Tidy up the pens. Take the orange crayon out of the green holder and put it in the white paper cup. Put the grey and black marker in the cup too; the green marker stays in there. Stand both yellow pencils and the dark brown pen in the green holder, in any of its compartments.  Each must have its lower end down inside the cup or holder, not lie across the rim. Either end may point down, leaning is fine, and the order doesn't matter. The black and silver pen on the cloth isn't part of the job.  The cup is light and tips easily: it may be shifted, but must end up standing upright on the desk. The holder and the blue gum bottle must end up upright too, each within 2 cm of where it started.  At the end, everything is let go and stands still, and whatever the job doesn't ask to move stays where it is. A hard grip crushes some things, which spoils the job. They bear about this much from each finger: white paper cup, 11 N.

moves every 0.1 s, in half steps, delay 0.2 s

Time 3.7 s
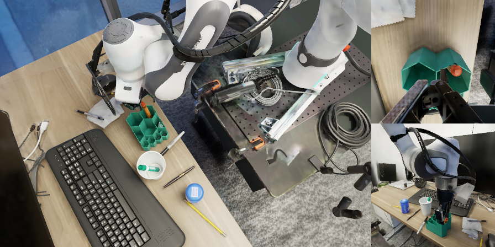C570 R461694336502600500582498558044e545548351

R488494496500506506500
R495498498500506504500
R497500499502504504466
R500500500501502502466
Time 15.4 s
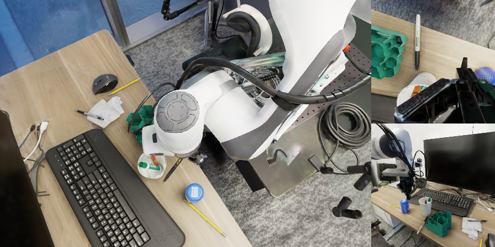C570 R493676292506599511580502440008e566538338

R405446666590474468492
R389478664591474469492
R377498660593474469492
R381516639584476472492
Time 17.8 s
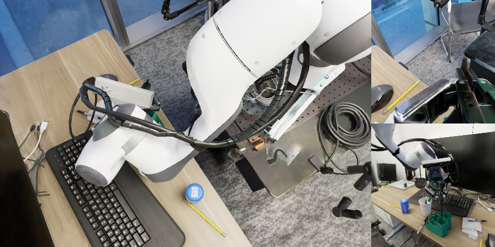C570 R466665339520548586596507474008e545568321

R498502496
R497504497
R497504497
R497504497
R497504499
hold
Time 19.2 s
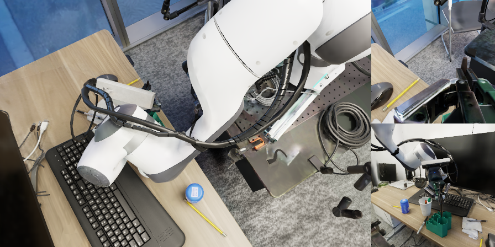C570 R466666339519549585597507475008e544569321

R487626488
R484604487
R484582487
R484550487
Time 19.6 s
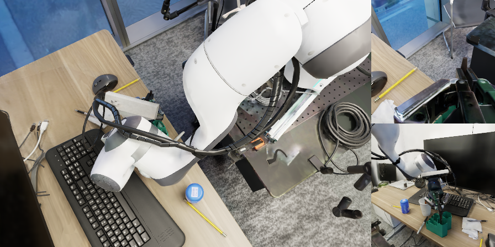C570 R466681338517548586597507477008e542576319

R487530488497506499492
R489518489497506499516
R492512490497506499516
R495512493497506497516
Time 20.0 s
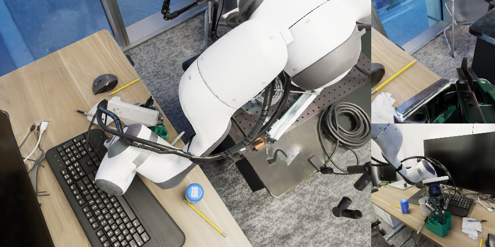C570 R465688337517547586597508477008e540582318

R498514494497506497508
R495488478498504496500
R492460460
R482452471490508502500
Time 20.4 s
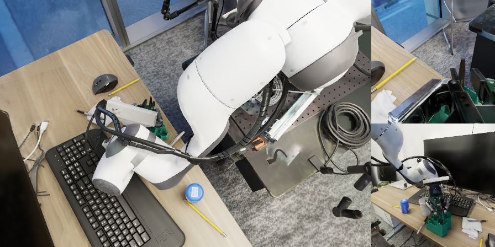C570 R464688337518549585597508475024e539583318

R473458492480514508500
R459476543461526516500
R449488588445538524500
R444500618432546534500
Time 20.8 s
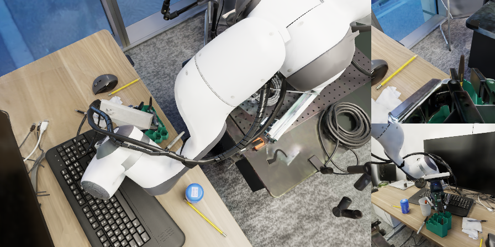C570 R461685333521553582595509471024e538582320

R455504633427550538500
R473512630428552540500
R489520617429550542500
R502530601432548545500
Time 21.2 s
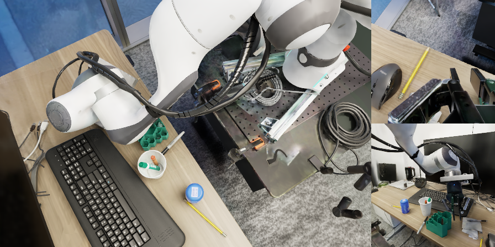C570 R449687350525579555584510447024e533572336

R507538592433544547500
R515534578443540545500
R517528569452534541500
R521510537470520527500
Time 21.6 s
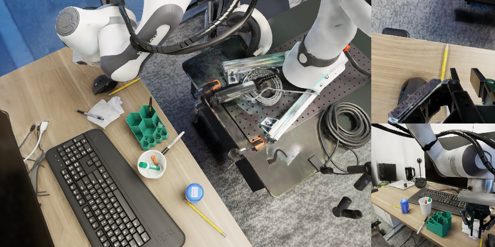C570 R442694368514597518564505423024e532562355

R525496509483508516500
R523486487493500509500
R521482476496496506500
R520482481500494504500
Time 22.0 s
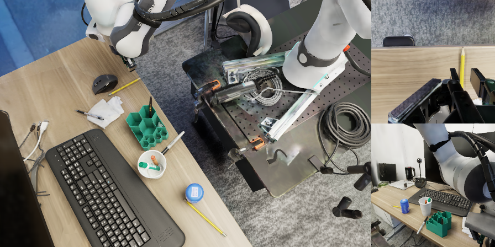C570 R442699377502600501552500415024e532559366

R520484492
R521488498
R520494501
R514498503
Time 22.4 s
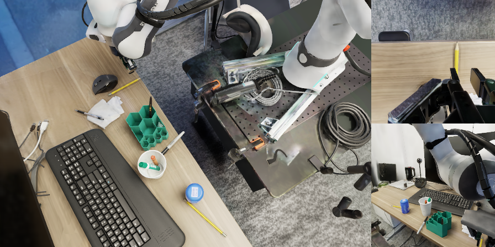C570 R443697374500600500553500415025e534557366

R509502505
R500504504
R497504503
R494504502
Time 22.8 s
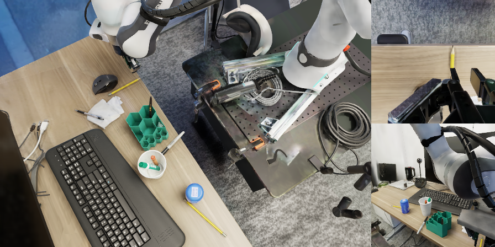C570 R445696374500600500554500416025e535555365

R494504500
R494504500
R494504500
R494504500
R494504500
R494504500
R494504500
R494526500
R494546500
R491582499
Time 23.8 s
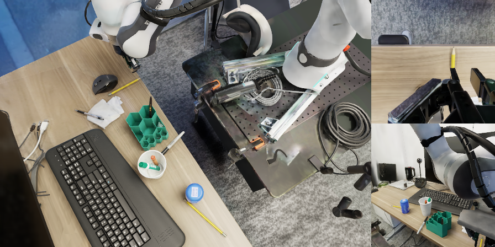C570 R445696375500600501554501416025e535556365

R490610497
R488612496
R487604494
R487568494
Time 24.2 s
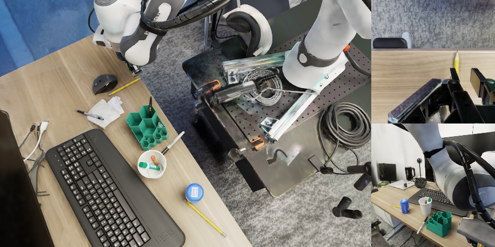C570 R445706375500600502554501416025e531561364

R485534495
R488510496
R490496496494500500500
R500500500500500500500
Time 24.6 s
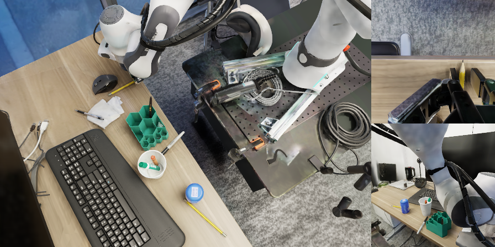C570 R445717375501600503555502416025e526569364

hold
R504502500
R504502500
R503504501500500500476
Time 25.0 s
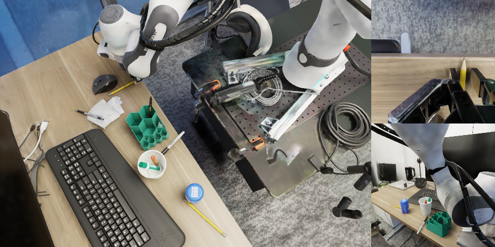C570 R444717375500600503555502416025e526569364

R503506501500500500476
R503504501500500500478
R502502499500500500487
R505464491505494496495
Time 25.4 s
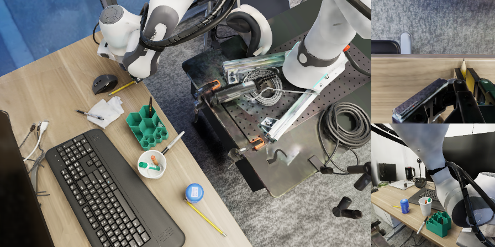C570 R444717375500600503555502416009e526569363

R507430486511490491495
R513384462527472476495
R522348442541458462495
R527326422554450457495
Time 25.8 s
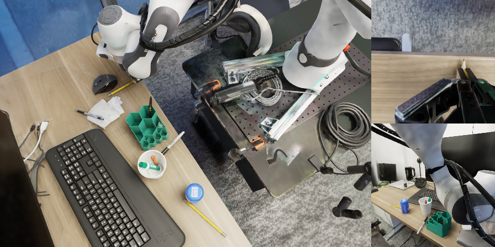C570 R444714374502600506558503419006e527568361

R530320414563448457495
R535324417569448463495
R536330423573448468495
R533346426577450473495
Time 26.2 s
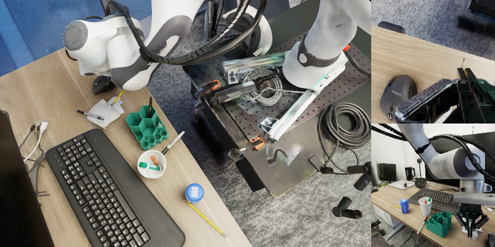C570 R447691361517593532579506439006e534561347

R527360429579450477495
R517394430582454478495
R507424432584454479495
R492464443579460481495
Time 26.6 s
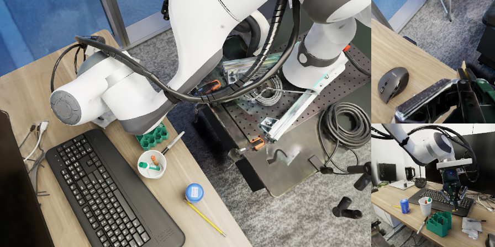C570 R454669346515572568594510468006e542561332

R483488453573464483495
R478498477552478490495
R474496495533488495495
R475488508516496498495
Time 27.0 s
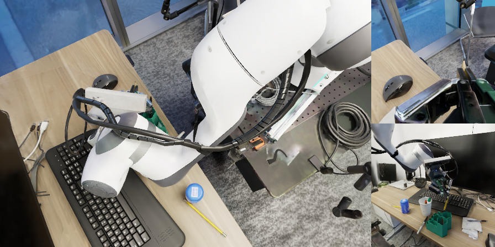C570 R457663335503542591599508492006e545570319

R477478513508500499495
R483474511
R489478509
R494488507
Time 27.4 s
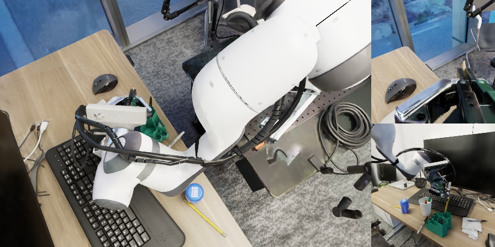C570 R455665335500533594600507497006e545578315

R498496505
hold
R504506498
R503506497
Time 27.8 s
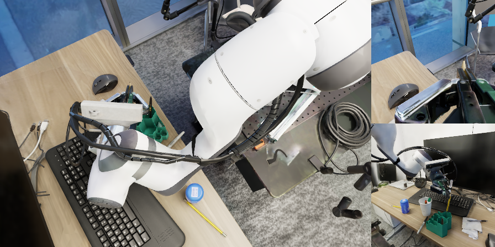C570 R453662336501532595600507497006e544578315

R501504497
hold
hold
hold
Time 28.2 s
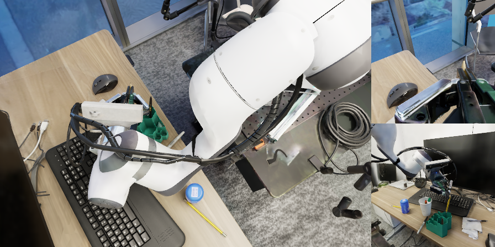C570 R454662336501532595600507497006e544578315

R500496496
R501492491
R498528484
R495568478
R492610475
R491640473
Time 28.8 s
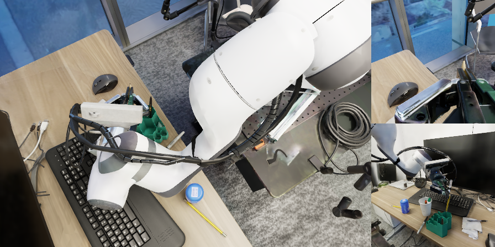C570 R453663334501532595600507497006e544579315

R490628476
R491608478
R493566483497504503495
R496532484495506504495
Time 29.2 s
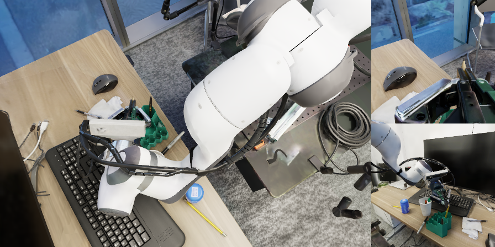C570 R453679332499530595600506499006e541591314

R501512487495506504515
R504502488493506503515
R506504489494506502515
R508506493494506502506
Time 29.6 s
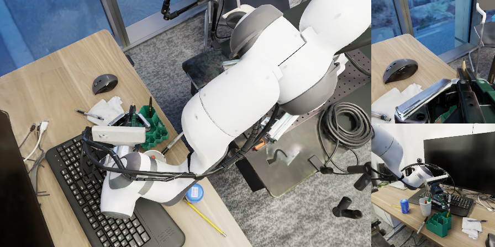C570 R451685331499530595600507499010e539599314

R508484473
R507464454
R521470450489506505500
R536486455477510507500
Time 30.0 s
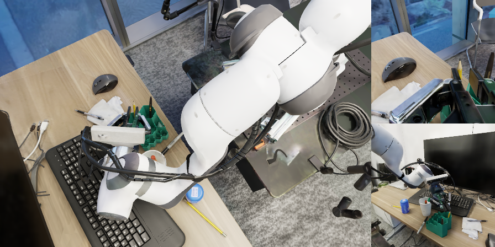C570 R452684329501532595600507496021e539599314

R563512468460520512509
R583526481446530516509
R599534488434536518508
R610534494428538519500
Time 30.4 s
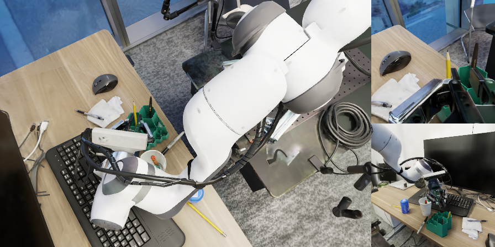C570 R456684322506543590599511488026e540595314

R615528496424538520500
R620522499422538521500
R624514502423536523500
R625510505424536526500
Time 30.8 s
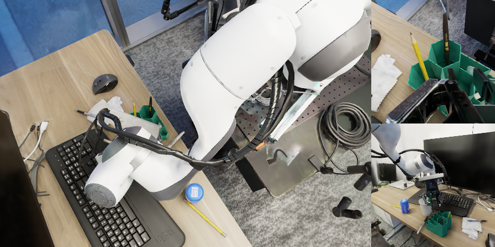C570 R464692317515572568593513466030e541575321

R627504509426534530500
R630498512427534532500
R624492514432532530500
R617486517438530529500
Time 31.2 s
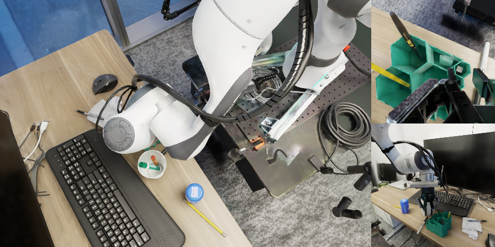C570 R474697315512594532583508445030e546555334

R590482520459518521500
R567480520477506513500
R544480517490500506500
R530482510495496504500
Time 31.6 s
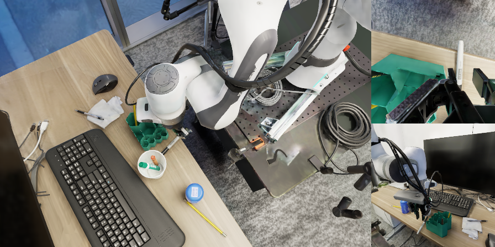C570 R486698315503600504573500431030e551544345

R523484510497496503500
R522488511497494503500
R522490513
R520494511
